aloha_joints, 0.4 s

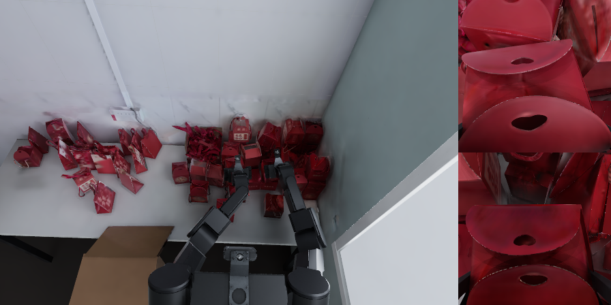R joints -45 17 27 -66 -30 -3 66, 641 -198 172, 58 13 -80, 23 -97 1, 88. L joints 44 10 -40 57 13 46 -50, 632 -2 163, 76 9 -65, 13 -99 1, 90. Camera -113 43 1385, 57 0 -82, 3 -100 2
[0.761, 0.176, -0.693, 0.995, 0.233, 0.797, -0.874, 0.90, -0.781, 0.300, 0.479, -1.153, -0.526, -0.053, 1.147, 0.88]

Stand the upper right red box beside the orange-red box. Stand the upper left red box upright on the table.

[0.765, 0.173, -0.692, 0.997, 0.231, 0.800, -0.874, 0.84, -0.781, 0.288, 0.477, -1.151, -0.528, -0.055, 1.150, 0.82]
